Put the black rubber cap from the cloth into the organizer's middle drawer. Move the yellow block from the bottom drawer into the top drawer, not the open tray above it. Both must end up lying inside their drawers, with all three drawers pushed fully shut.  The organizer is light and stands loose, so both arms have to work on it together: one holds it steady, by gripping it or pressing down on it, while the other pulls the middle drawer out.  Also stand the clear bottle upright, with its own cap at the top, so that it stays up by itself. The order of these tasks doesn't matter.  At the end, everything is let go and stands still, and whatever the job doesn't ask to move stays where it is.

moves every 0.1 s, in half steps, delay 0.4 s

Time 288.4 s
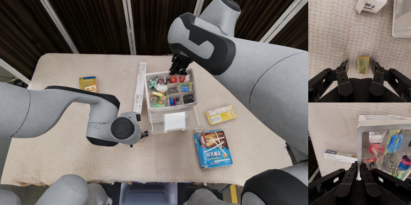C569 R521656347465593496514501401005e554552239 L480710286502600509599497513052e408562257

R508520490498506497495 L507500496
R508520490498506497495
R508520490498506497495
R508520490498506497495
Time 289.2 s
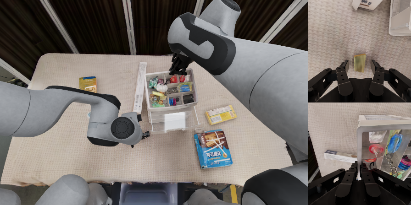C569 R521656347465593496514501401005e554552239 L482710285505600508599494514052e407563258

R508520490498506497495 L496500501
R508520490498506497495 L496500501
R508520490498506497495 L496500501
R508520490498506497495
R508520490498506497495
R508520490498506497495
R508520490498506497495
R508520490498506497495 L500500500500502500460
R508520490498506497495 L500500500500502500460
R508520490498506497495 L500500500500502500460
R508520490498506497495 L500498500500500500465
R508520490498506497495 L499498498500500500476
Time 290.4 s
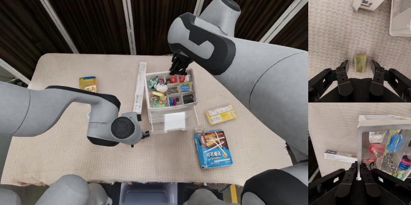C569 R521656347465593496514501401005e554552239 L481710285504600508599495515051e407563258

R508520490498506497495 L499498498500500500476
R508520490498506497495 L494488499500500500476
R508520490498506497495 L492478498
R508520490498506497495 L482450495
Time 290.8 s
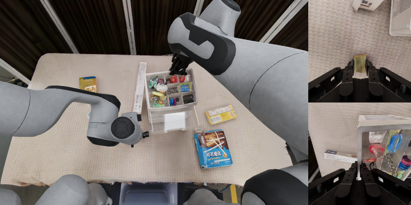C569 R521656347465593496514501401005e554552239 L481710285504600508599495514024e406563257

R508520490498506497495 L472430490
R508520490498506497495 L465402490
R508520490498506497495 L465384490504500507490
R508520490498506497495 L480366491
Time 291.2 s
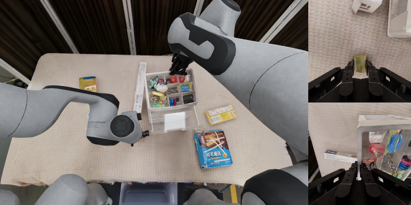C569 R521656347465593496514501401005e554552239 L482706286506600507599493514024e404562253

R508520490498506497495 L503348493503500498490
R508520490498506497495 L524338496506500494490
R508520490498506497495 L533336500509500492490
R508520490498506497495 L541352504511500495490
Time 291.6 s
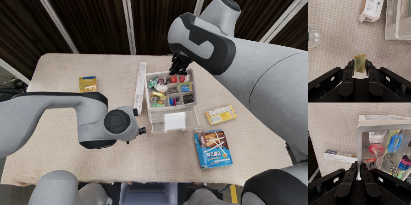C569 R521656347465593496514501401005e554552239 L476691287499600509599500514024e394560237

R508520490498506497495 L546370508512498500490e477518494
R508520490498506497495 L561404513511498502490e524484518
R508520490498506497495 L576432518510498505490
R508520490498506497495 L562464515508498505490
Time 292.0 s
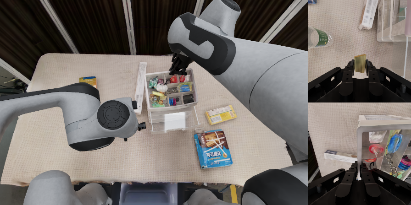C569 R521656347465593496514501401005e554552239 L479668288500599513599498514024e381567227

R508520490498506497495 L569488517505494508490
R508520490498506497495 L578502521507492510490
R508520490498506497495 L580506524505492508490
R508520490498506497495 L593510530507492507490
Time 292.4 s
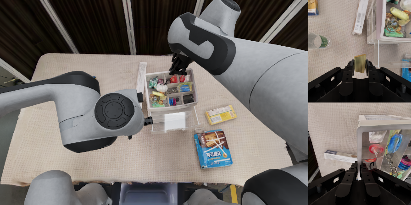C569 R521656347465593496514501401005e554552239 L488654289503598518599495512024e380567227

R508520490498506497495 L601514534509492506490
R508520490498506497495 L589514535509492506490
R508520490498506497495 L584520534509492506490
R508520490498506497495 L578528533508492505490
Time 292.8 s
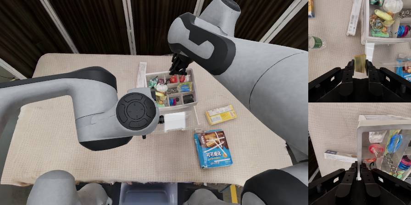C569 R521656347465593496514501401005e554552239 L497653290500598519599497512024e390562233

R508520490498506497495 L562542529505492504490
R508520490498506497495 L546554527505492504490
R508520490498506497495 L531564525505492504490
R508520490498506497495 L523566521506494501490
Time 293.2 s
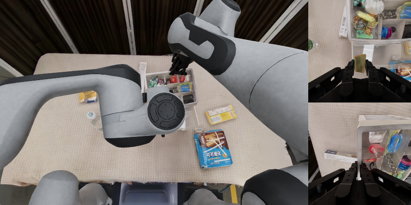C569 R521656347465593496514501401005e554552239 L508655293498598522599499512024e404555236

R508520490498506497495 L518558517506494501490
R508520490498506497495 L515552512504494499490
R508520490498506497495 L513546508503494501490
R508520490498506497495 L512542504502494499490
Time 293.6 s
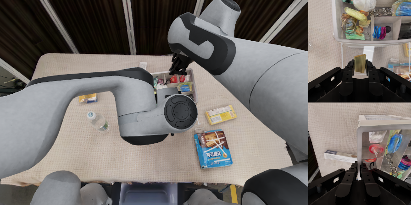C569 R521656347465593496514501401005e554552239 L513662295497597522599500513024e416552237

R508520490498506497495 L512536504
R508520490498506497495 L511534502
R508520490498506497495 L509528503
R508520490498506497495 L508528502
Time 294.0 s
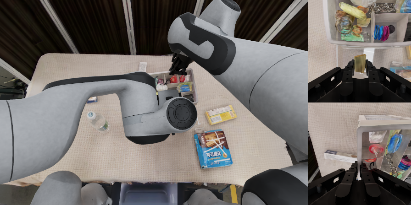C569 R521656347465593496514501401005e554552239 L513668297496597523599501514024e422550237

R508520490498506497495 L508530502
R508520490498506497495 L510526501
R508520490498506497495 L510522501
R508520490498506497495 L510518501
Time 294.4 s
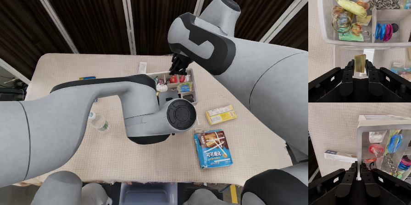C569 R521656347465593496514501401005e554552239 L514671297496597523599501514024e426550237

R508520490498506497495 L510514501
R508520490498506497495 L508512502
R508520490498506497495 L508512502
R508520490498506497495 L507512500
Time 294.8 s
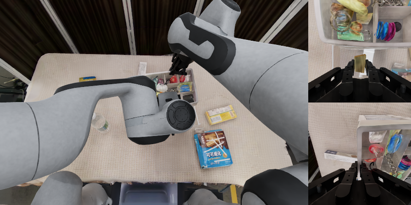C569 R521656347465593496514501401005e554552239 L514672297496597523599501515024e428549236

R508520490498506497495 L504508499
R508520490498506497495 L503506501
R508520490498506497495
R508520490498506497495
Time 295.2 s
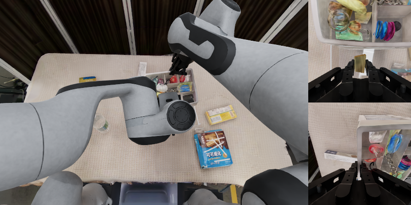C569 R521656347465593496514501401005e554552239 L514673298497597523599500515024e429549236

R508520490498506497495
R508520490498506497495
R508520490498506497495 L500496500
R508520490498506497495 L502496499
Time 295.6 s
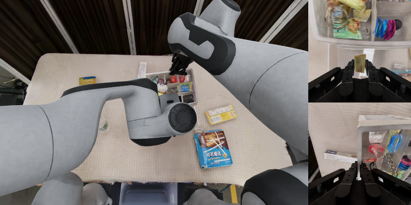C569 R521656347465593496514501401005e554552239 L515675297496597524599500515024e431549236

R508520490498506497495 L502496499
R508520490498506497495 L502496499
R508520490498506497495 L502496499
R508520490498506497495 L502496499
R508520490498506497495 L502496499
R508520490498506497495
R508520490498506497495
R508520490498506497495
R508520490498506497495
R508520490498506497495
R508520490498506497495
R508520490498506497495 L499498498500500500520
R508520490498506497495 L499498498500500500520
R508520490498506497495 L499498498500500500520
R508520490498506497495 L499498498500500500513
R508520490498506497495 L496492498
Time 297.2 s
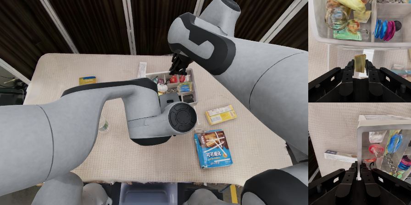C569 R521656347465593496514501401005e554552239 L515674298496597524599500516024e431549236

R508520490498506497495 L496484498
R508520490498506497495 L496462498498500501500
R508520490498506497495 L496442501
R508520490498506497495 L495422503497500499500
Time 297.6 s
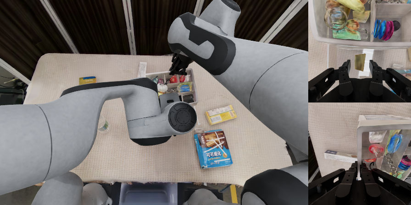C569 R521656347465593496514501401005e554552239 L515674297497597524599499516044e430549236

R508520490498506497495 L494410502
R508520490498506497495 L494420494496500498500
R508520490498506497495 L496434486
R508520490498506497495 L499460472
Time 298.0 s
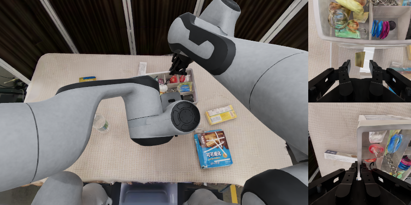C569 R521656347465593496514501401005e554552239 L516668296496597522599501516044e425550237

R508520490498506497495 L503480460
R508520490498506497495 L508498440498500501495
R508520490498506497495 L511508421499500503495
R508520490498506497495 L512516411499500503494
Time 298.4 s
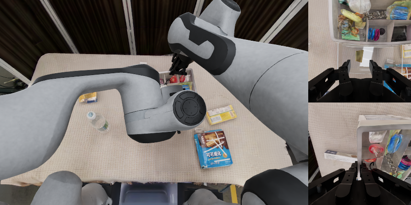C569 R521656347465593496514501401005e554552239 L516656294497598521599499516044e416552238

R508520490498506497495 L510516410
R508520490498506497495 L508522424
R508520490498506497495 L506526439
R508520490498506497495 L503540460
